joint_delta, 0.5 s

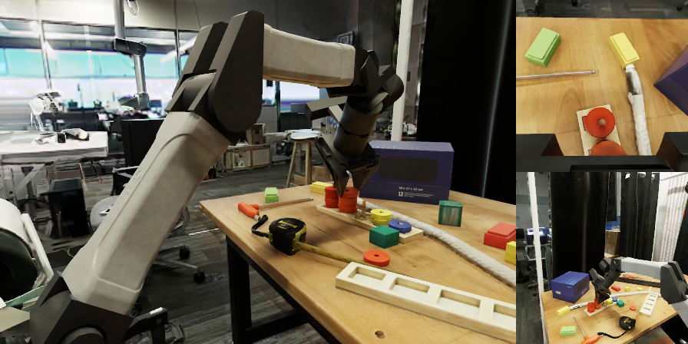R joints 6 130 126 -59 -33 -64, 520 117 59, 33 59 -74, 94 -27 20, 32. Camera 14 -326 234, 54 82 -20, 83 -55 -2

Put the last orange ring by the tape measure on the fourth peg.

R500507503507506544486
